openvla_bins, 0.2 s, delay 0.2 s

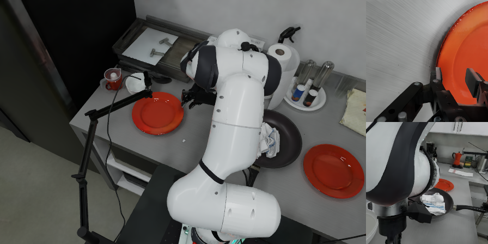R 18 -78 1333, -46 54 70, -88 -17 -45, 38. Camera 1162, 0 -55 -84

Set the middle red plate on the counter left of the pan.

122 134 137 128 128 128 107
